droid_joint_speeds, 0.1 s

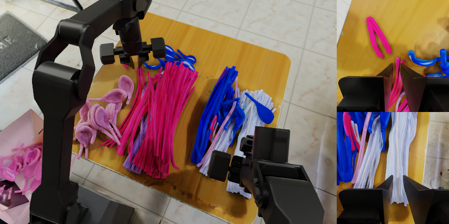R joints 16 76 39 -31 3 8, 267 -143 51, 37 5 -93, 13 -99 0, 18. L joints 5 136 115 -69 0 -27, 456 255 27, -1 1 -100, 53 -85 -1, 12. Camera 89 -14 626, 39 17 -91, 39 -92 0

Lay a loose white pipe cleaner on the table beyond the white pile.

[0.02, 0.06, -0.03, 0.09, 0.04, 0.01, 0.86, 0.00, 0.00, -0.01, 0.02, 0.00, 0.00, 0.86]
